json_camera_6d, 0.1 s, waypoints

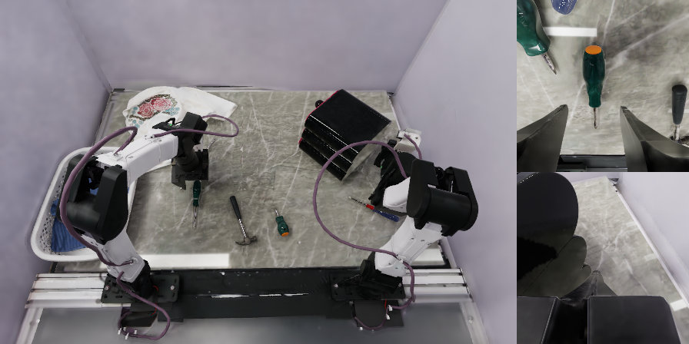R 417 -81 935, 28 -77 58, 96 25 -12, 0. L -198 36 889, -2 36 93, 100 -3 4, 56. Camera 860, 2 -50 -86
{"right": {"position": [0.417, -0.081, 0.935], "rotation": [0.051, -0.591, -0.805, 0.959, 0.253, -0.125], "gripper": 0.000}, "left": {"position": [-0.198, 0.036, 0.889], "rotation": [-0.044, -0.934, 0.355, 0.999, -0.033, 0.036], "gripper": 0.056}}

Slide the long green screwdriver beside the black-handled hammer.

{"right": {"position": [0.417, -0.081, 0.935], "rotation": [0.047, -0.593, -0.804, 0.957, 0.257, -0.133], "gripper": 0.000}, "left": {"position": [-0.199, 0.051, 0.915], "rotation": [-0.038, -0.935, 0.353, 0.999, -0.026, 0.038], "gripper": 0.057}}
